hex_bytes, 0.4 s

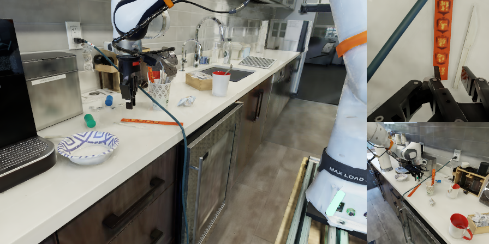R -170 274 789, 1 100 0, -7 0 -100, 34. Camera 343, 2 39 92, 100 -5 0

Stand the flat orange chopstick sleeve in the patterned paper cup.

7EE7F590D8008008009C7
